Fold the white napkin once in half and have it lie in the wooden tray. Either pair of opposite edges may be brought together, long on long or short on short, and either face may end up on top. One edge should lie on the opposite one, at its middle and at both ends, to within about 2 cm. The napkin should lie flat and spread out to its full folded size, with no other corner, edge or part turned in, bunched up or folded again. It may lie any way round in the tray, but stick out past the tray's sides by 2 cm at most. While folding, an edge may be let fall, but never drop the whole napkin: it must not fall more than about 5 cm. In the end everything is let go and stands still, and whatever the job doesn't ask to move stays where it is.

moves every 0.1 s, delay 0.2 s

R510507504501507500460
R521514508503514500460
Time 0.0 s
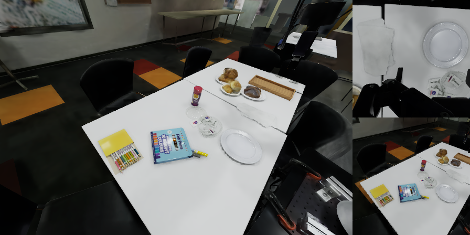C546 R602543357512599490432501427088e642445258

R531522513504521500460
R537527516505524500465
R539529517505526500474
R539530517506526499484
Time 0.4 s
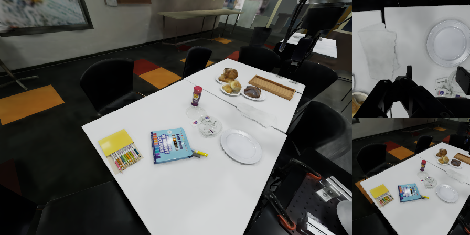C546 R608548359510599490421502439056e643445258

R537531517506526499494
R536532516505526499500
R536533516505526499500
R536534516505526499500
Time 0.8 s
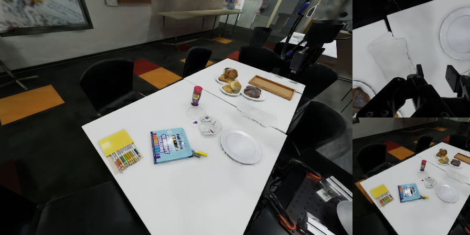C546 R617556363508599491409503458039e643445260

R534536516505527500500
R533537515505527500500
R531538514504527500500
R529539513504527501500
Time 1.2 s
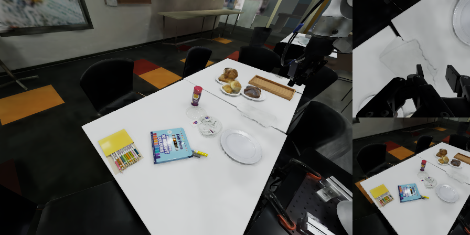C546 R629567367506600494401505486039e641446266

R527541513504527502500
R526542513503527502500
R519531510502520502500
R518532510502520502500
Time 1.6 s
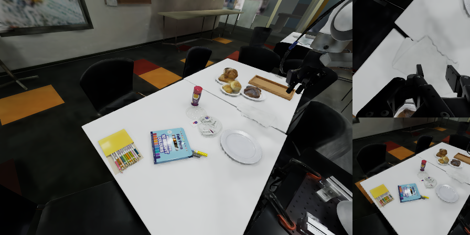C546 R637578370504600496401505512039e640447273

R518534511503521502500
R515528509503518501500
R516531508502518501500
R515531508502518501500
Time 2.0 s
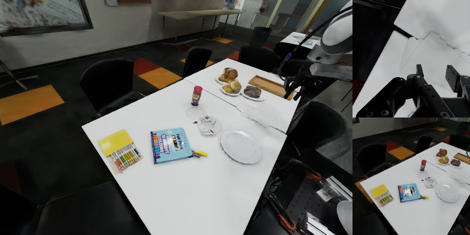C546 R642587372503600497404503529039e638449280

R514530508502517502500
R512524507502513501500
R511520507502512501500
R509517507502511501500
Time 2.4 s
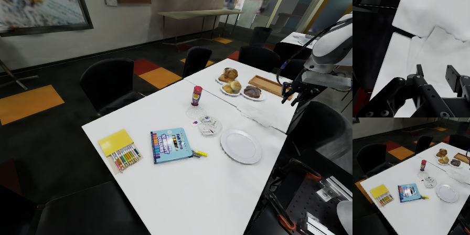C546 R645595373501600498409502542039e637451286

R508515507501510501500
R508513507501508501500
R507512508501508501500
R506511508501507501500
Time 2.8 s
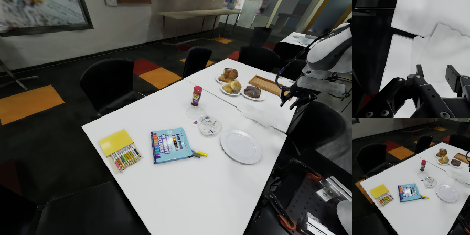C546 R648600373501600498413501550039e636454291

R506510508501507501500
R505510508501507501500
R504508508502506501500
R503506507502504501500
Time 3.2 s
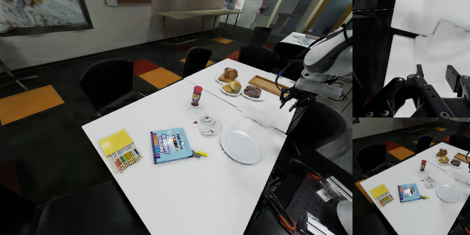C546 R649603374500600498416501554039e635455294

R501503506501503501500
R501502506
R501500506
R501500505
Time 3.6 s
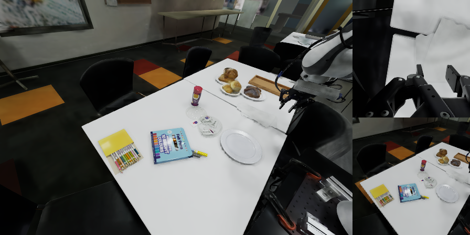C546 R650604374500600499417501556039e635456295

R501501504
R500501503
hold
hold
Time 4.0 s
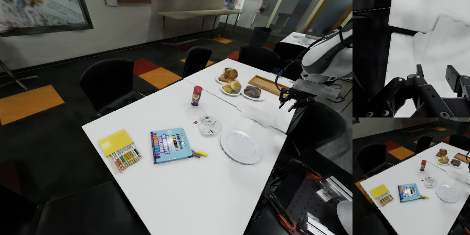C546 R650604375499600500418500557039e635456296

hold
hold
hold
hold
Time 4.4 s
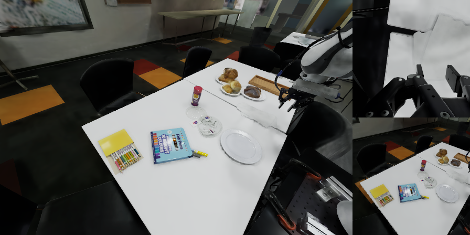C546 R650605376499600500418500558039e635456296

R504513497
R507527495
R509541494500500499500
R510548494
R508539495
R505534498
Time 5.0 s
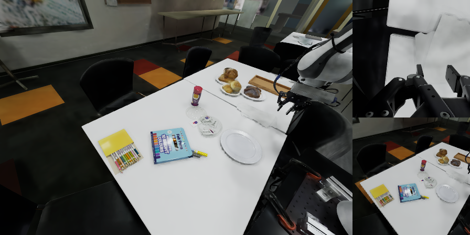C546 R651613374499600500420500559039e635460301

R503527501
R502523503
R503517503
R503515503
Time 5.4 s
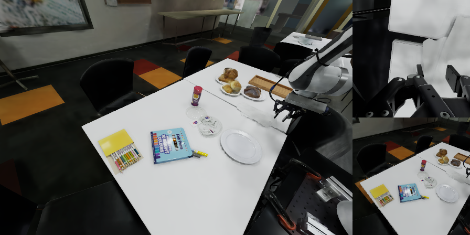C546 R652622373500600499420501560039e635465308

R502513503
R502512503
R502511502
R502510502
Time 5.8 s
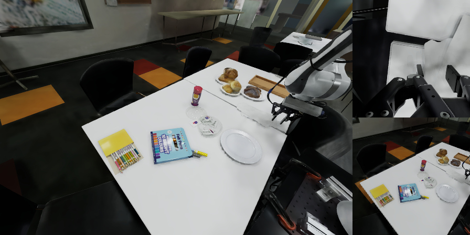C546 R652626373500600499420501560039e635468311

R502510502
R502510501
R502510501
R502510500
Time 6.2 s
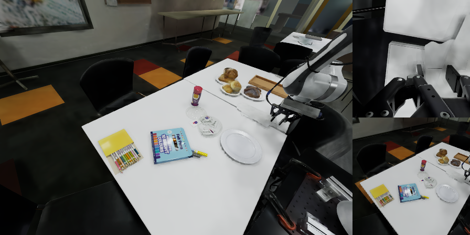C546 R652628374500600499420500560039e635469313

R502509500
R502509499500498500461
R502509499500498500461
R502509499500498500463
